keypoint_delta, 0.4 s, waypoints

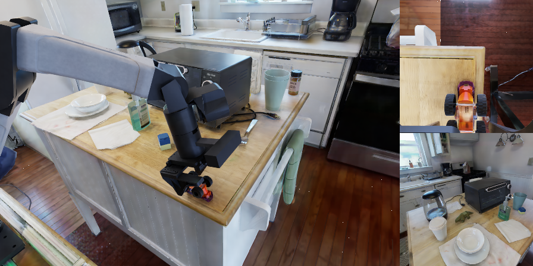R -47 390 391, 22 97 -13, -55 1 -83, 74. Camera 423, -3 54 84, 100 5 0

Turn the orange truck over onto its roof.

R498505499497501499499499498
